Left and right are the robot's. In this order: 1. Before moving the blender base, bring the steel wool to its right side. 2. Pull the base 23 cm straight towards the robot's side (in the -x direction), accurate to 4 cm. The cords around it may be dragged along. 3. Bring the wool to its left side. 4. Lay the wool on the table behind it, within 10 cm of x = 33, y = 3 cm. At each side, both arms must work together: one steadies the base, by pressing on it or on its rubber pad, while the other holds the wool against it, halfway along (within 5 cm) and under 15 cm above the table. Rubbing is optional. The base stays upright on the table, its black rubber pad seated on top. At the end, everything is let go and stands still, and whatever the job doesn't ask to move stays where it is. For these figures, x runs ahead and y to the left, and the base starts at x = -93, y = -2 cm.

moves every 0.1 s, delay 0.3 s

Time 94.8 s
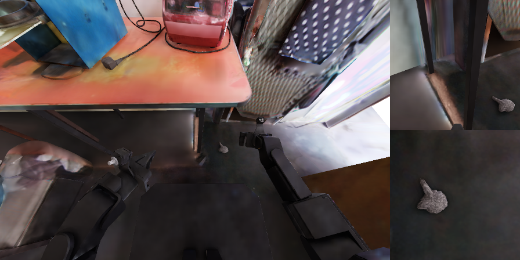C560 R576647320506584555600499491099e599603221 L472595282543535583589501454000e428588169

R495544498498501502500e500558501 L500544497497499500500e499558501
R495543498498502503500e501562501 L501543497497499499500e499562501
R492543498498502503500e501566501 L501544497e498566501
R489536498499502503500e501563501 L501538496e497563501
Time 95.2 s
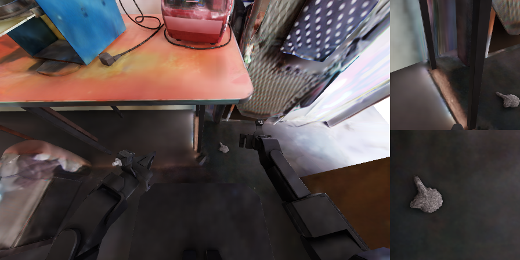C560 R577651320507584554600497492099e599603221 L471599283542536583589502454000e428588169

R487530498499501504500e501560501 L502531496e496559501
R485533499499501504500e501564501 L502532496e496563501
R486530500500501504500e501561501 L502529496e496560501
R486533500500501504500e501565501 L502533496e496564501
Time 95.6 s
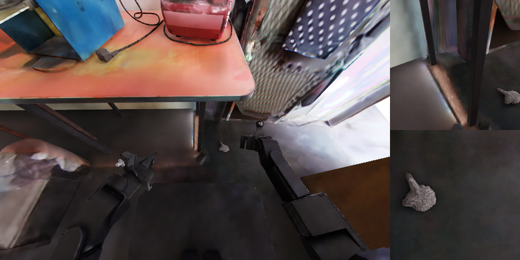C560 R579654319508584553600496491099e599603221 L471602283542537583589502455000e428588169

R486530500500501504500e501562501 L502530497e496561501
R486535499499501504500e501566501 L502534496e496565501
R486531499499501504500e501563501 L502531496e496562501
R486529498499501504500e501560501 L502529496e496559501
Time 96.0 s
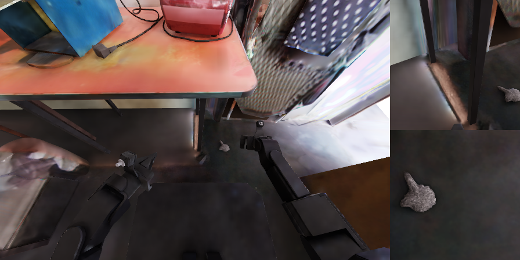C560 R579653320508584554600496491099e599603221 L471602283542537583589502455000e428588169

R486531500500501504500e501564501 L502532496e496563501
R486529500500501504500e501561501 L502529496e496560501
R487533499499502504500e501565501 L502533496e496564501
R486530500500501504500e501562501 L502530496e496561501
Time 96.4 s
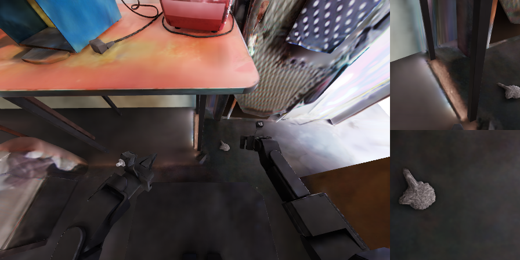C560 R579654319508584553600496492099e599603221 L471602283542537583589502455000e428588169

R486533500500501504500e501566501 L502534496e496565501
R486530500500501504500e501563501 L502531496e496562501
R486528499499502504500e501560501 L502528496e496559501
R486532499499501504500e501564501 L502532496e496563501
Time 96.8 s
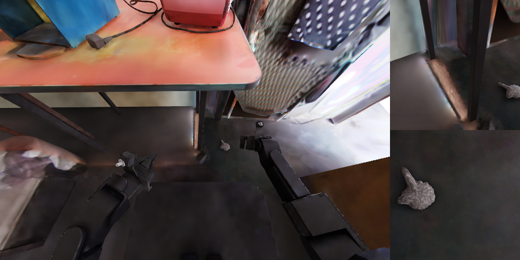C560 R579654320508584554600496492099e599603221 L471602283542536583589502455000e428588169

R485529500500500504500e501561501 L502529497e496560501
R486532500500501504500e501565501 L502533496e496564501
R486530500500501504500e501562501 L502529496e496561501
R486533499500502504500e501566501 L502534496e496565501
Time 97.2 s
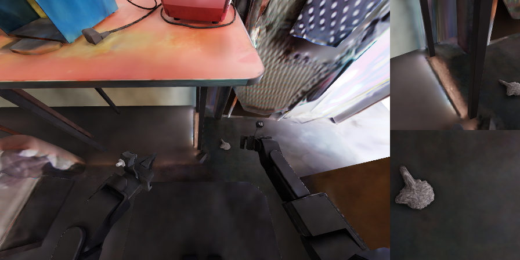C560 R579654319508584553600496492099e599603221 L471602283542537583589502455000e428588169

R486531500500502504500e501563501 L502531496e496562501
R485528498499501504500e501560501 L502528496e496559501
R485532499499501504500e501564501 L502532496e496563501
R485529500500501504500e501561501 L502529497e496560501
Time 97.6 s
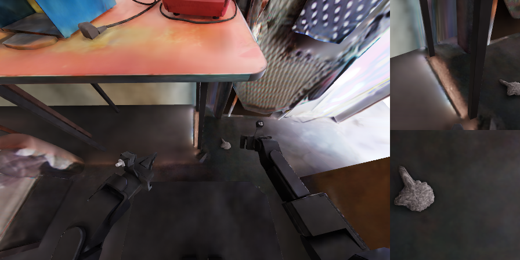C560 R579653320508584554600496492099e599603221 L471601283542536583589502455000e428588169

R485533499499501504500e501565501 L502533496e496564501
R485530500500501504500e501562501 L502529497e496561501
R485534500500501504500e501566501 L502534496e496565501
R484531499500500504500e501563501 L502530496e496562501
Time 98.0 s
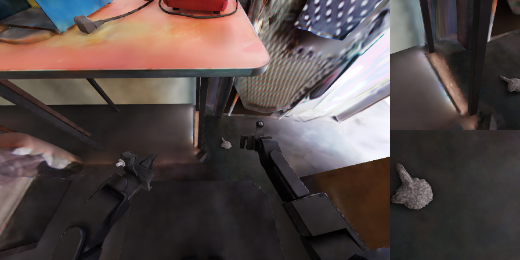C560 R579654319508584553600496491099e599603221 L471602283542537583589502455000e428588169

R485528498499501504500e501560501 L502528496e496559501
R485526499499501504500e501558501 L502526496e496557501
R485524500500500504500e501556501 L502524497e496555501
R485522501501500504500e501554501 L502522497e496553501
